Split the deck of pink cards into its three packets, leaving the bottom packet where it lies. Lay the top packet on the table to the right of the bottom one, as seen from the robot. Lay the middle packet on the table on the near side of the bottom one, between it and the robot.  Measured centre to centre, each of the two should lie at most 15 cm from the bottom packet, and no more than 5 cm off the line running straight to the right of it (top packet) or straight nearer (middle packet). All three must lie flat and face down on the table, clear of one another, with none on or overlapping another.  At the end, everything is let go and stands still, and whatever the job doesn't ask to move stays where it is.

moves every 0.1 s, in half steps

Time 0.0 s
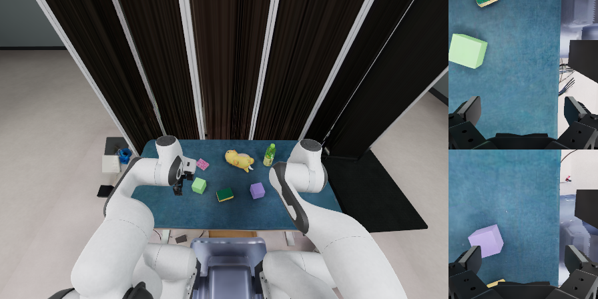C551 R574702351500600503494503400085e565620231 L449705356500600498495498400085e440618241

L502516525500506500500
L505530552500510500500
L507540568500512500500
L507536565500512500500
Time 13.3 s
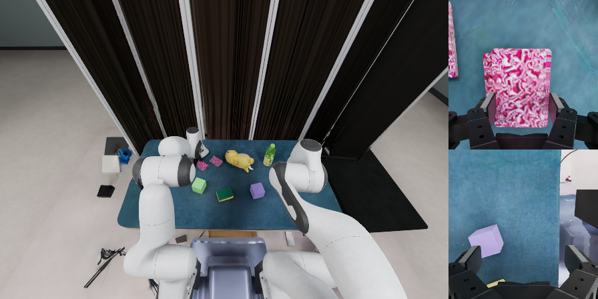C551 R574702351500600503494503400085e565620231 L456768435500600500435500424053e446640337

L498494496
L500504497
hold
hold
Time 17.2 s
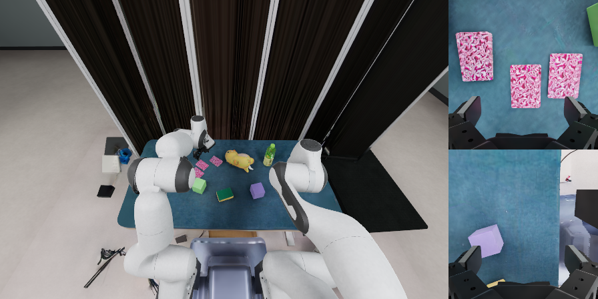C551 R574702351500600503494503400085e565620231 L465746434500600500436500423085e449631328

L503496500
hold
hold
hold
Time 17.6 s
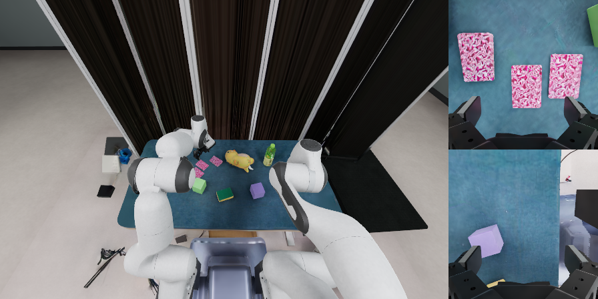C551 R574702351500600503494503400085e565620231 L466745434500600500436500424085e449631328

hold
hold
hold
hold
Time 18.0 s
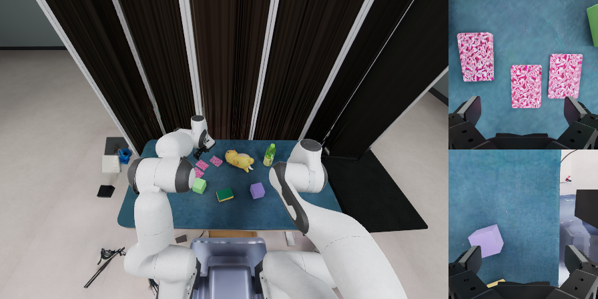C551 R574702351500600503494503400085e565620231 L465745434500600500436500423085e449631328

hold
hold
hold
hold
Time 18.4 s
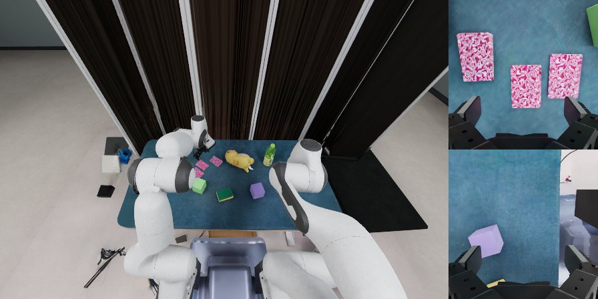C551 R574702351500600503494503400085e565620231 L465745434500600500436500423085e449631328

hold
hold
hold
hold
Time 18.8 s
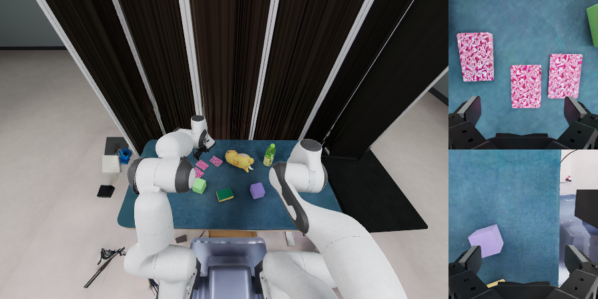C551 R574702351500600503494503400085e565620231 L465745434500600500436500423085e449631328

done
